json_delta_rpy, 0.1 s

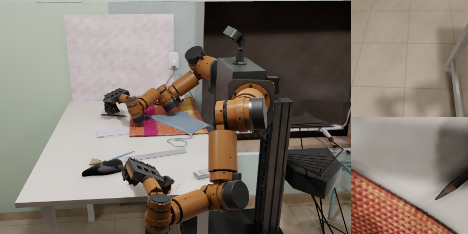R 599 -535 18, -3 -5 -100, 18 98 -6, 35, tips -97 -78 145, -93 -111 148, -69 -128 147, -37 -90 42, -19 -109 35. L 440 508 24, 27 0 -96, 67 -72 19, 151, tips -94 46 167, -183 208 115, -160 232 111, -37 91 43, -19 109 34. Camera 435 1773 820, -10 -93 -34, -99 11 0

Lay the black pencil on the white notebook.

{"right": {"position": {"x": 0.0, "y": -0.7, "z": -2.4}, "grip": 0.22}}
